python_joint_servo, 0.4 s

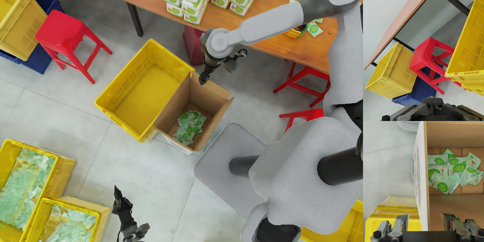R joints -131 -50 90 99 -9 41 -57, 469 -130 123, 4 9 -100, -13 99 8, 45. L joints 99 -25 -42 -82 -2 -37 4, 466 503 65, 88 -36 -29, -43 -41 -80, 0. Camera 305 228 1072, 12 -15 -98, -77 -64 0
right.servo_j([-2.288, -0.866, 1.574, 1.722, -0.164, 0.710, -0.989])
right.gripper.move(0.045)
left.servo_j([1.723, -0.433, -0.738, -1.427, -0.041, -0.639, 0.075])
left.gripper.move(0.000)

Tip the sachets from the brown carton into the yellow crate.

right.servo_j([-2.336, -0.923, 1.523, 1.649, -0.176, 0.733, -0.928])
right.gripper.move(0.000)
